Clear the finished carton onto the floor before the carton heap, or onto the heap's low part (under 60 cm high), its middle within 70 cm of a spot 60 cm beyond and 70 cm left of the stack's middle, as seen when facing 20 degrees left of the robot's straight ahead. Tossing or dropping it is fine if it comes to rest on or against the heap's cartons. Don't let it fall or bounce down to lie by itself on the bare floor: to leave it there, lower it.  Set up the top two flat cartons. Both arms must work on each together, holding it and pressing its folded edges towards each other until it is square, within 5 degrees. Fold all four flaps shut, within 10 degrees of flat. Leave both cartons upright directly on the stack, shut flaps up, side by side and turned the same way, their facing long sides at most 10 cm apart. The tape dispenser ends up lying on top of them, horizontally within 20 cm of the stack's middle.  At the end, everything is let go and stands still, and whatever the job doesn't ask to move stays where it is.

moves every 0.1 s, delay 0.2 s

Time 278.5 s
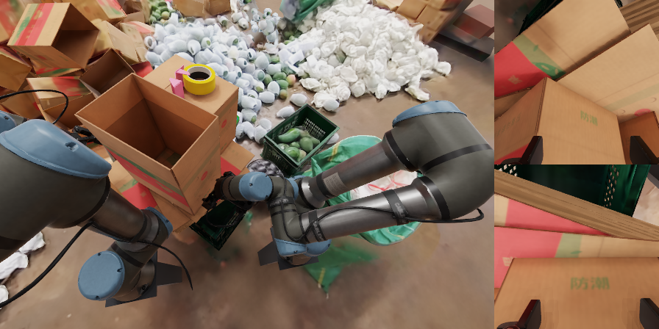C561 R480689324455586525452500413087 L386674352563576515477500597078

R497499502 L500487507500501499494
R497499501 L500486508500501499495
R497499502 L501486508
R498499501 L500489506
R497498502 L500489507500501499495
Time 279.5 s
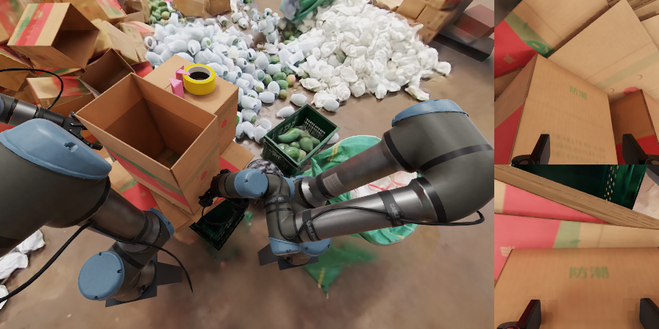C561 R477687325455586525452500412087 L386663359565575514479500598066

R496497503 L500488507500501499495
R495496503 L500486508500501499495
R495496503 L501486508
R496497503 L501489506
R496498503 L501489506500501500495
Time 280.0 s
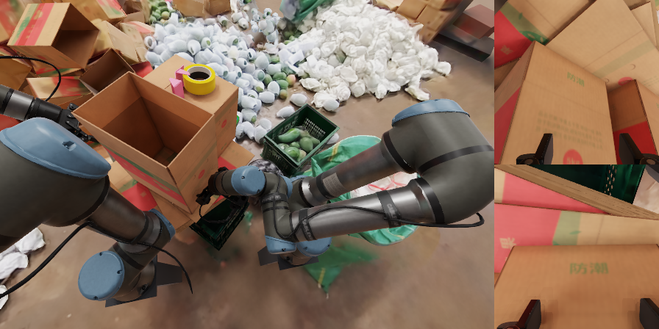C561 R475686326455586525452500412087 L387657361566574513481500598061

R496497503 L500488507501501500495
R495496503 L500486509
R495496503 L500486508500501499500
R496498503 L501489506
R496498503 L501489506500501499495
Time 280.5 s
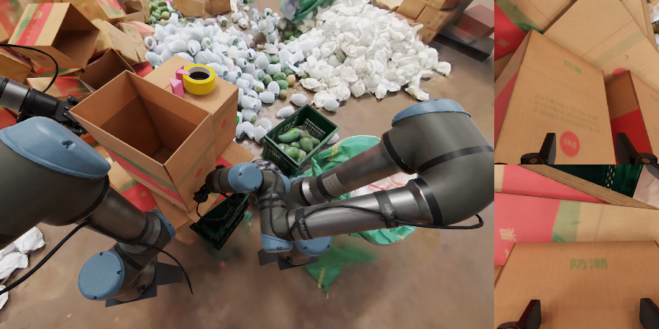C561 R473684327455586525452500412087 L387652365566574513482500598056

R496497503 L501488507500501500495
R495496503 L500486509500501499495
R495497503 L500486509
R496498503 L500489506
R496498503 L501489506500501500494
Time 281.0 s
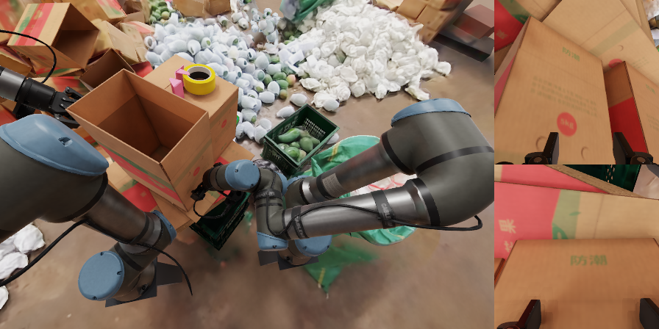C561 R471682329455586525452500413087 L388645368567573511483500599051

R495497503 L501488507500501500494
R494496503 L501486509
R495496503 L500486508500501499500
R497497503 L500489506
R496498503 L500489506500501499495
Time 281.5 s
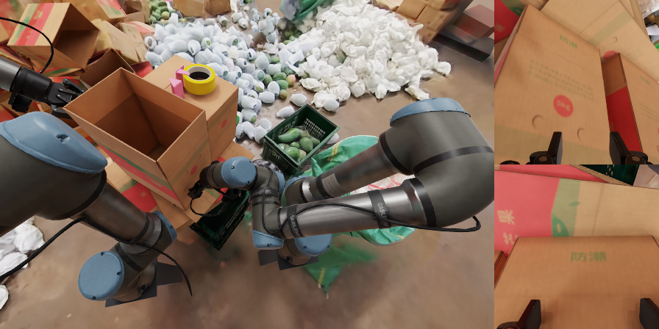C561 R469681330455586525452500413087 L388639371568573510485500599045

R496497503 L501488507500501499495
R495497503 L501486509
R495496503 L500486509
R496498503 L500489507
R496497503 L500489506501501500495
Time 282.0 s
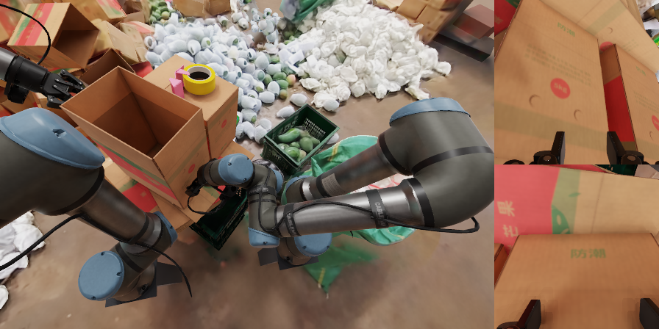C561 R467679331455586525452500413087 L388633374569572509486501599040

R496498503 L501489507501501499495
R495496503 L501486508
R495497503 L501486508
R496497503 L500489506500501500500
R502496499500500500484 L500491506500501500495
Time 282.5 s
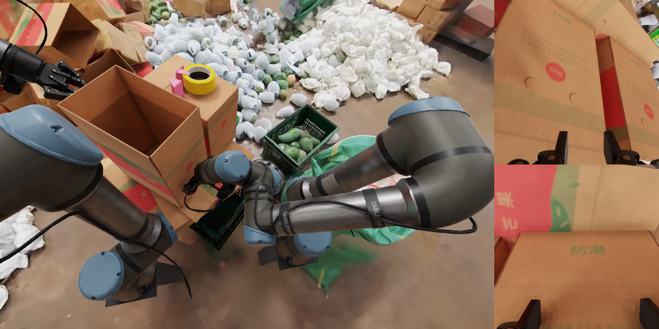C561 R465677332455586525452500413087 L389628378570571509487500599035

R509494496500500500484 L500491506500501500495
R513492493500500500485 L500489507500501499495
R513493494 L500488507
R513493493 L500488507
R510495495 L501491505
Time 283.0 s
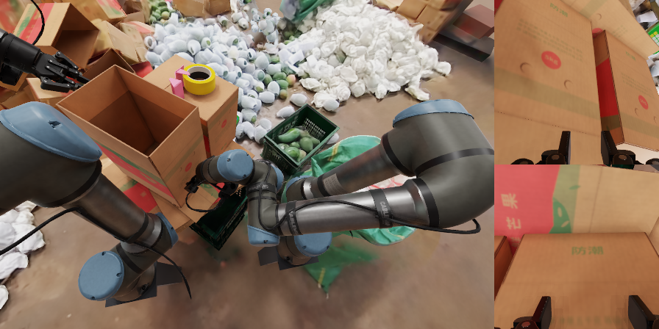C561 R467675331455586525452500412071 L389623380570571508488500599030

R506491497500500500486 L501496503500501500494
R502488500500500500486 L501500501499501500494
R501484500500500501486 L501501500500501500495
R501484500
R502484500 L501500499
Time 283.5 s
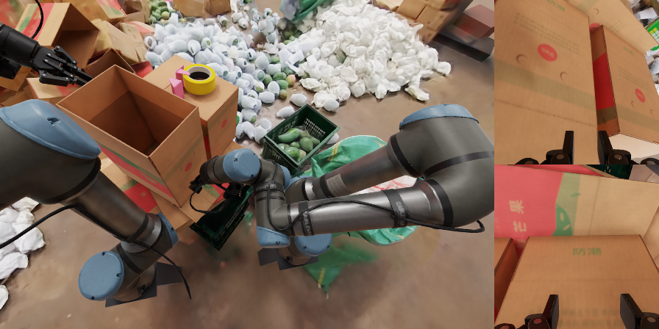C561 R470670330455586525452500412058 L390620382570571508489500599024

R501483501 L501499499
R501484501 L501500499
R500489501 L501500499
R501490500501500501486 L501500499500499500494
R501488500501500501486 L501499499500499500494
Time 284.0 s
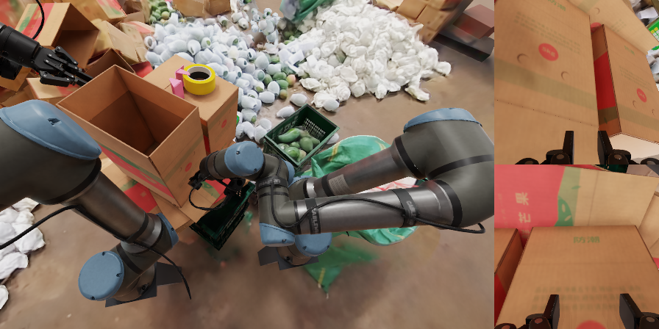C561 R470663330454585525452500412057 L390620382570571508490500599024

R502483500501500501486 L501500499500500500495
R501483500 L501500500
R501484500 L502500499
R501484500
R501484501 L501500499
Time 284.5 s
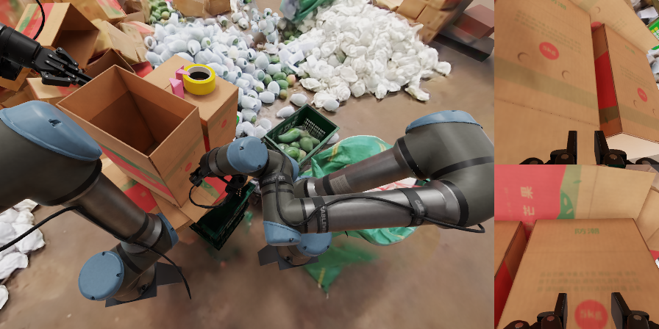C561 R471657330453585526452500412043 L391620381571570508489500599018

R501489501
R501489501500500501486 L501500499500500500493
R501488500500500501486 L501500499500500500493
R501484500500500501486 L502500499500500500495
R501484500
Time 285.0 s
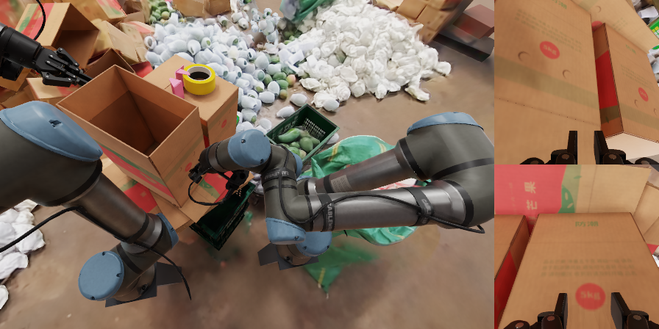C561 R471651330453584526452500412043 L391620381571570508489500599018

R502483501 L502500499
R501483501 L502499499
R501484501 L502499499
R501490500501500501500
R501490500501500501485 L501500499500500500494
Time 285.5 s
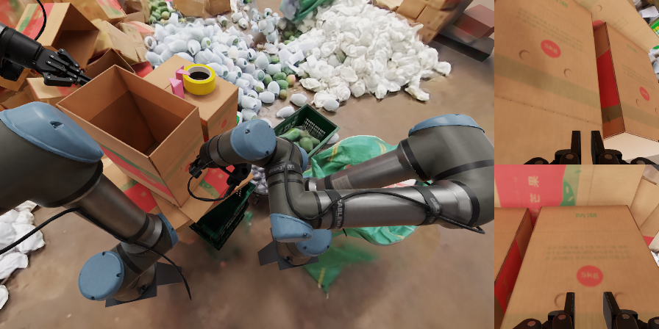C561 R472643330452584526452500412029 L392620381571570508489500599012

R501488500501500501485 L502500499500500500494
R501484501500500500486 L502500499500500500494
R502483501 L502500499
R501484500
R501484500 L502500499
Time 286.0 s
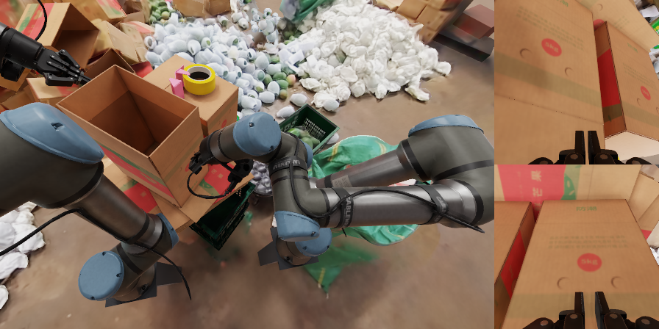C561 R472637330451583527452500412014 L392620380571570508489500599006

R501486500
R501489500
R501490500501500501486 L501500500500500500490
R501490501501500501486
R501490501500500501486 L501500499
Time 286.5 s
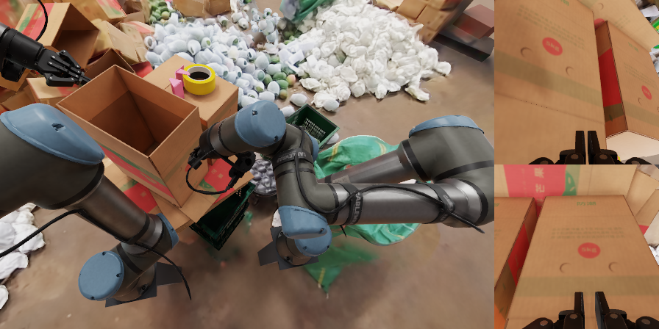C561 R473631330451583527452500412014 L393620380571570508489500599006

R501491501 L501500499
R501492500
R500493500
R500494500 L501500500
R500494500
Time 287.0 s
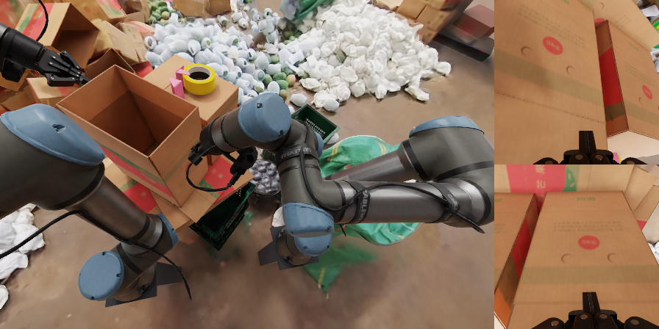C561 R473627330450583527452500412000 L393620380571570508489500599000

R500495500 L501500499
R500496500
R500496500
R500497500501500500500
R500497500 L501500500
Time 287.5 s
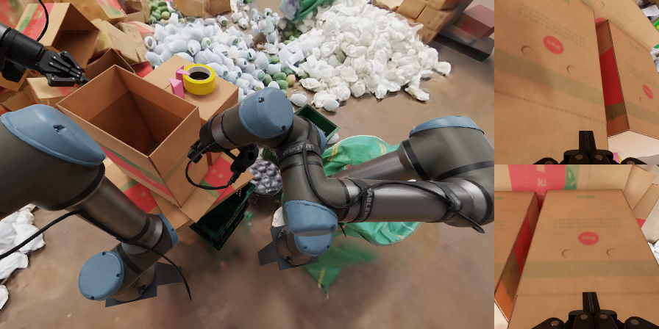C561 R473624330450583527452500412000 L394620380571570508489500599000

R500497500
R501498500
R500497500
R500498500
R500497500
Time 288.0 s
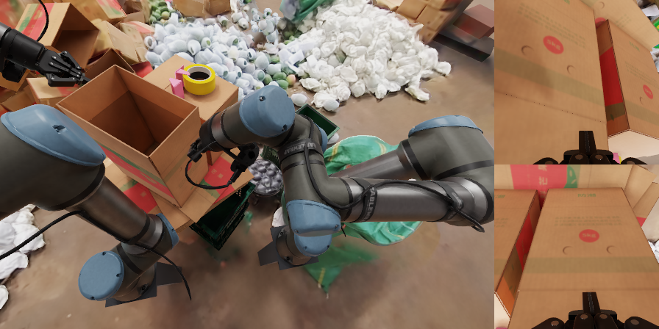C561 R473622330450582528452500412000 L394620379571570508489500599000

R500498500
R500497500 L500500499
R500498500
R500498500 L500500500
R500498500 L500500500
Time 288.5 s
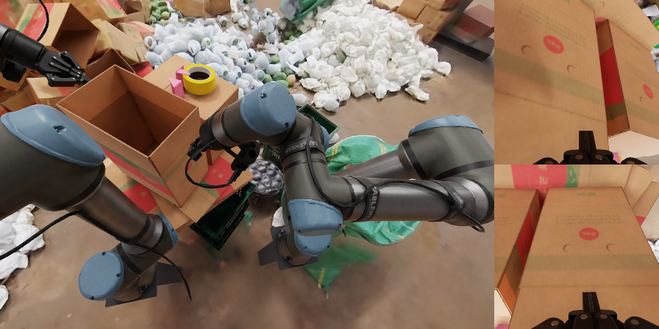C561 R473621330450582528452500412000 L394620379571570508489500599000

R500498500
hold
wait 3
R495501503 L506501498
R490501505500501501500 L511502496
R491501505 L511502496
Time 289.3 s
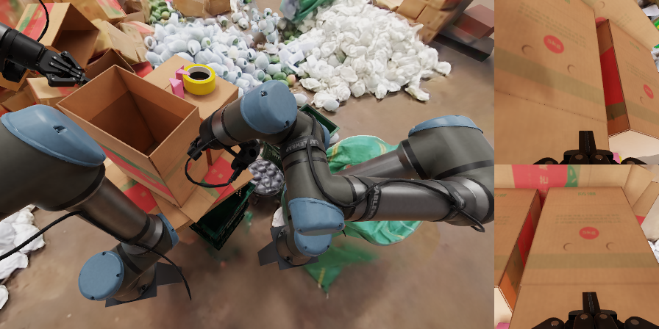C561 R473620330450582528452500412000 L394620379571570508489500599000

R491499505 L510499495
R490498507 L512497494
R487497508 L515496492
R487497508 L515496492
R487496507 L514496492
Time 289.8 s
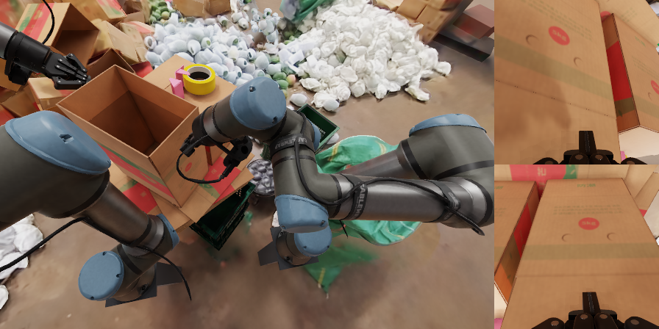C561 R469620333450582528451500413000 L399620377571571508489500599000

R487496508 L514496492
R487496508 L514496492
R490498507 L512496494
R489501506 L512500494
R489504506 L512503494
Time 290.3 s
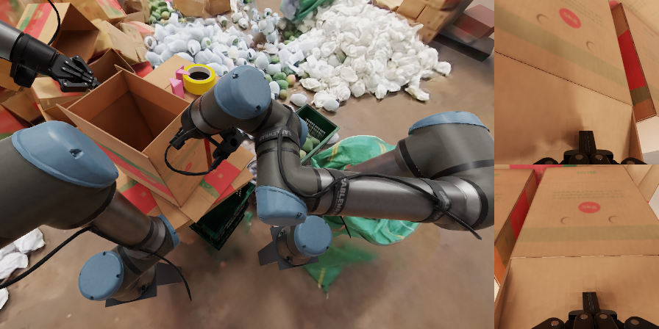C561 R463618336450582528451500413000 L405618374571571508489500599000

R486505508 L514505493
R487505508 L514504493
R487505508 L514505492
R487505507 L514505492
R487505508 L514505493
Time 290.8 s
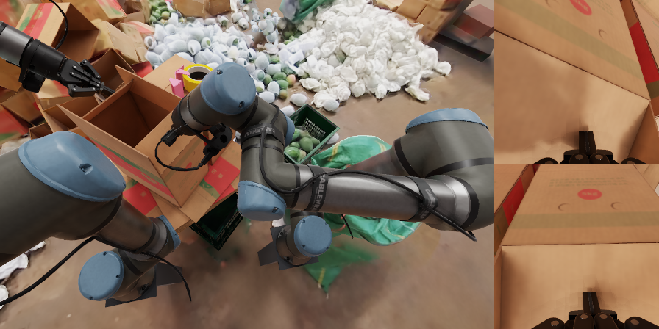C561 R457620339450582528451500413000 L411619370570571508489500599000

R488504507 L512504494
R491507506 L510507495
R492509505 L509510495
R492512505 L510512495
R492513505 L510512495
